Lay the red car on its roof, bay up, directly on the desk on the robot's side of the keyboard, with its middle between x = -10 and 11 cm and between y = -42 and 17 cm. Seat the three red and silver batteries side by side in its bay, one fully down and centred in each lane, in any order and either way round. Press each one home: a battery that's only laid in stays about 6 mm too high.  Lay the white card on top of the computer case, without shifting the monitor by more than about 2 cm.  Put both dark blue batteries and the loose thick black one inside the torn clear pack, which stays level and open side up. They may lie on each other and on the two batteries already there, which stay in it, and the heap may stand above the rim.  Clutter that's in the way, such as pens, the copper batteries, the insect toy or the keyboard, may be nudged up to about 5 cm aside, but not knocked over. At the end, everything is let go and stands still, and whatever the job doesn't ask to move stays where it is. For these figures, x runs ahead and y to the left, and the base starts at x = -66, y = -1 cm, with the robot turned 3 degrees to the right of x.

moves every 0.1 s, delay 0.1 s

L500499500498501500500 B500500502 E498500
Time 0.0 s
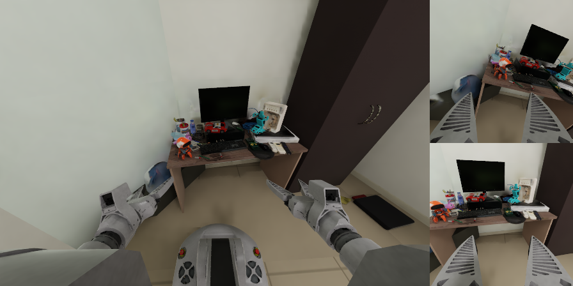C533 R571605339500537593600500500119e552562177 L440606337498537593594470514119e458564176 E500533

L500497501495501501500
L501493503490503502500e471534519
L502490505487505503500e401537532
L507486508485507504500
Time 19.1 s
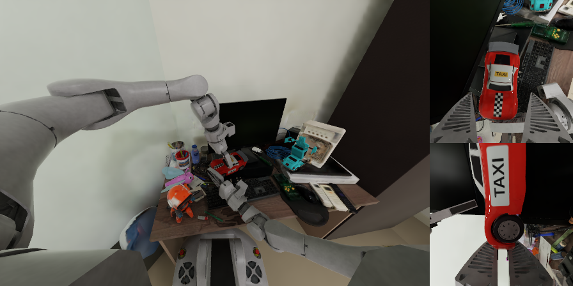C532 R488624374435488575492599509022e594593254 L509608379523593527554511417119e424504321 E500533

R499502493499497500490 Le504478496
R498502492499497500490 L503492505
R498502491499496500490
R498502490499496500490 L498503498
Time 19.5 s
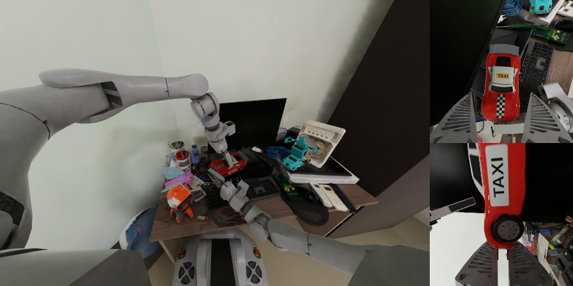C532 R488624372433488573492599509021e597592254 L510607379523593527554511417119e425499320 E500533

R498502491499496500490 L498503498e505483497
R497502493499497500490 L500501499e505484497
R497501496 L503494504
R497501496
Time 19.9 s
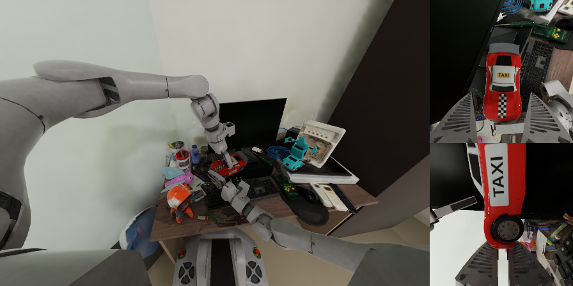C532 R488624371431489571492599508020e598591255 L510607379524593527554511417119e426497320 E500533

R497501496 L498503499
R497502497 L498503499
R498502497
R499501498
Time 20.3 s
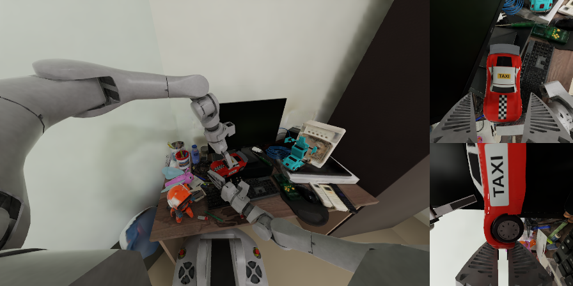C532 R487625370430489571492599508014e598591255 L509608379523593527554511417119e426497320 E500533

R501500500500500500486
R502501502
R502500502
R500500500
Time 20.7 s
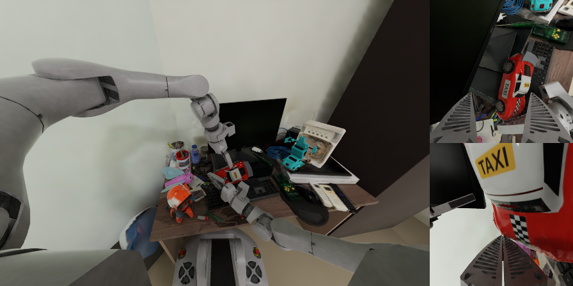C532 R487625369430489570492599507000e598591254 L509608379523593527554511417119e426496319 E500533

hold
hold
hold
hold
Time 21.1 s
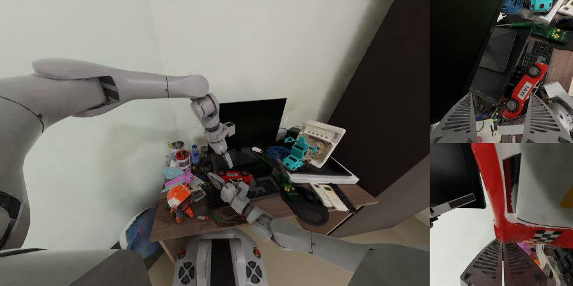C532 R487625369430489570492599507000e598591254 L509608379523593527554511417119e426496319 E500533

hold
hold
hold
R499502494499496499500 L499501499500502499460
R497504488498492498500 L498502498501504497460
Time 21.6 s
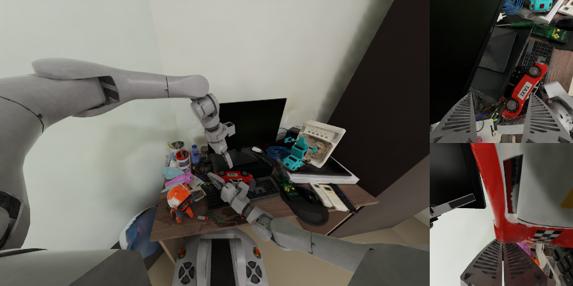C532 R487625369429490570492599507000e600590255 L510608378524593526553510416101e424497319 E500533

R495507480496487496500 L495506497502508494465
R495509476495484494500 L493508494502512492491e464510488
R498509476496483494500 L490510491501514490495e460512484
R500508477497484495500 L490510491502514489500
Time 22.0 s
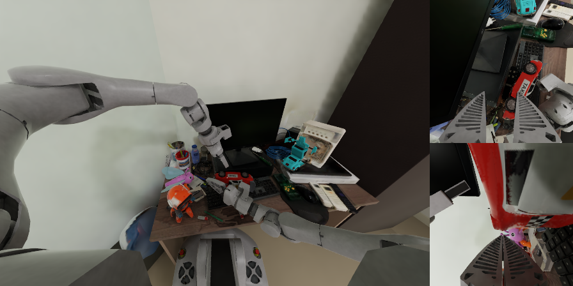C532 R485629359416498554498600500000e605585258 L508611376538590524539508408066e414501315 E500533

R501506482498488495500 L490511491502514489500
R501504487499491496500 L490511491502514489500
R500503492499495498500 L490510492502514489500
R500502497 L490509492502513490500
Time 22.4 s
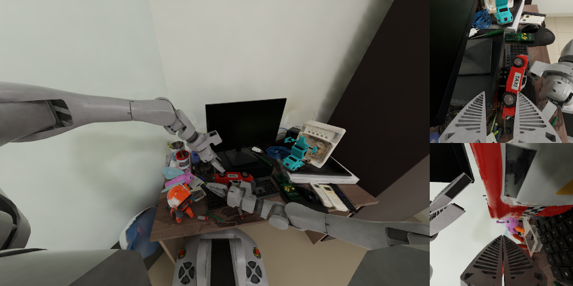C532 R486630354410503543502600498000e609582262 L505615371555582516519507402066e402506309 E500533

R500501498 L492507497501508494500
L494506499501506495500
L495506498502507495500
L494507498501506495500
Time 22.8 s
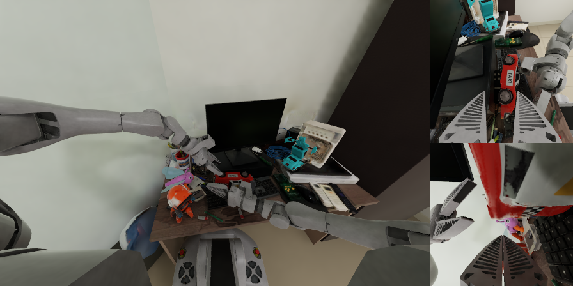C532 R486630354410503543502600498000e609582262 L504617369564576510507508401066e397511306 E500533

L494506498501505496500
L494505499501504497500
L495505499501504497500
L495505499501504497500
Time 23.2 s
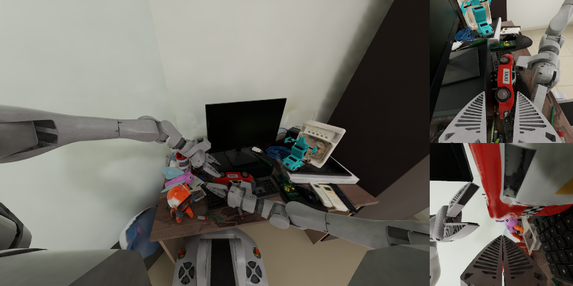C532 R486631354410503543502600498000e609582262 L502618368569572506500508400066e396514305 E500533

L495506498500504497500
L496504500
L497503501
L498502501e498505498
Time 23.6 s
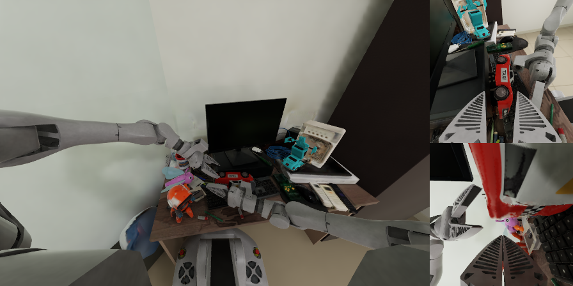C532 R486631354410503543503600498000e609582262 L502619367571570504497508400066e396516305 E500533

L498502501
L498504500
L498503500
L498501501
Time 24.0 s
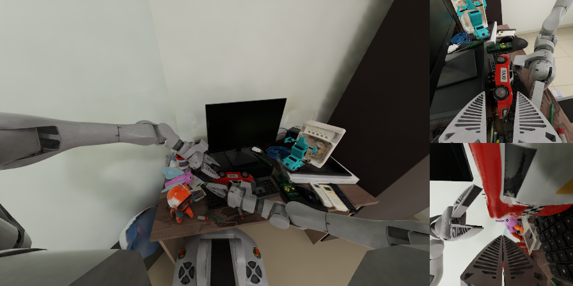C532 R486631354410503543503600498000e609582262 L501620367571570504497508400066e395517304 E500533

L499500502
hold
hold
hold
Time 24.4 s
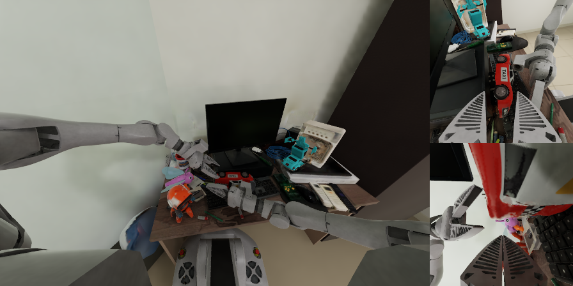C532 R486631354410503543503600498000e609582262 L501620367571571504497508400066e395517305 E500533

hold
L503504500
L506508499500499501500
L510513498
L513516496499499501500
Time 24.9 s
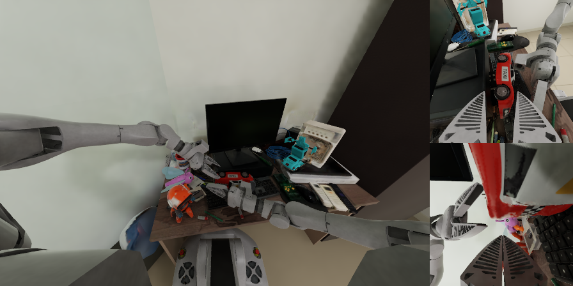C532 R486631354410503543503600498000e609582262 L503622368570571505498509400066e397518306 E500533

L512516495
L510513496
L508510498
L507508498
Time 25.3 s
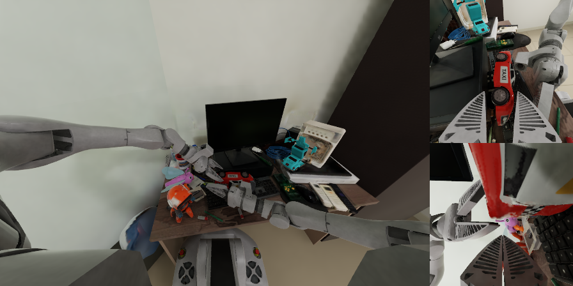C532 R486631354410503543503600498000e609582262 L507627367570572505499509400066e399520308 E500533

L506507498
L505506498
L504504499
L504504499
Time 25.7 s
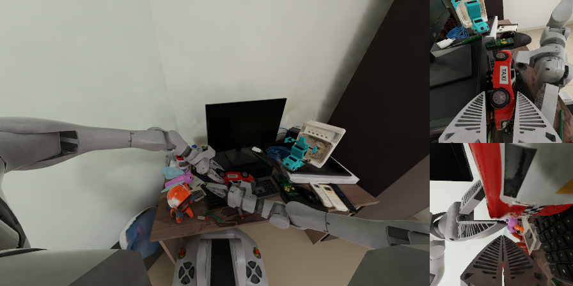C532 R486631354410503543503600498000e609582262 L509629367569572505499508400066e400521309 E500533

L504504499
L505504498
L504503499499500500460
L502501499499500500460
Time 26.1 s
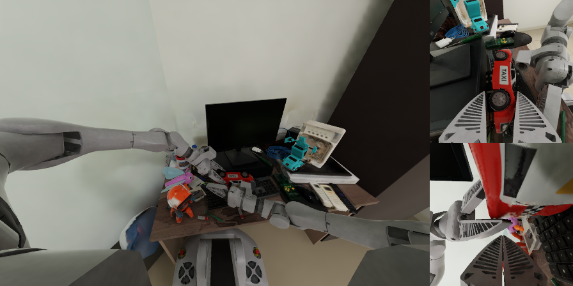C532 R486631354410503543503600498000e609582262 L510630367569572505499508400053e401522310 E500533

L500501499500500500460
L500501498500500500460
L500501498500500500460
hold
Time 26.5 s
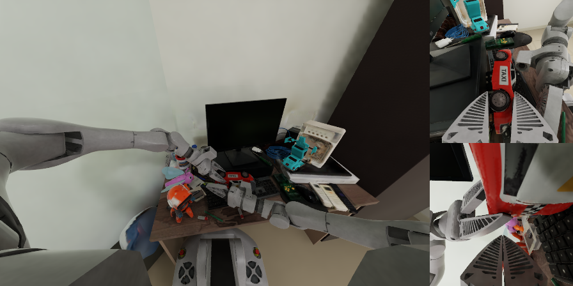C532 R486631354410503543503600498000e609581262 L510630367569572505499508400053e402522310 E500533

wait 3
R506499494500500500533
R511497488500500500533
R519496480500500500524
R525494476500500500505
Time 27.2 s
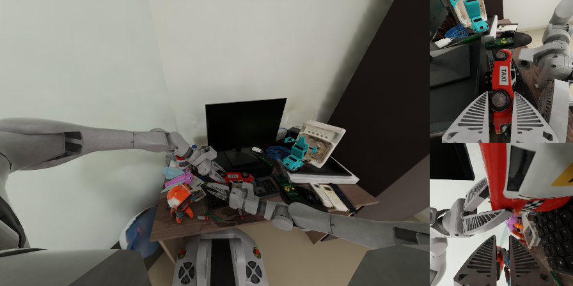C532 R489629349409503542502600498031e613578260 L510630367569572505499508400053e401522310 E500533

R525495478
R525495478
R526494476
R524495477
